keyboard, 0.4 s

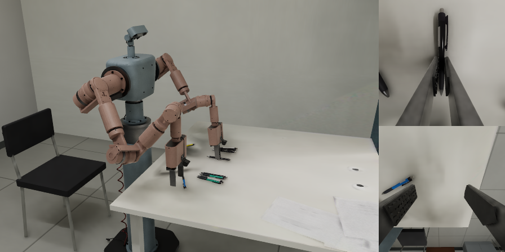R -55 745 1363, 1 100 0, -34 0 -94, 82. L 160 834 1780, 10 99 -12, -35 -8 -93, 8. Camera 852, 0 34 94, 100 0 0

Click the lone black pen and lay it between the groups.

R> d2 f1 w3 e2 x40 L> z34
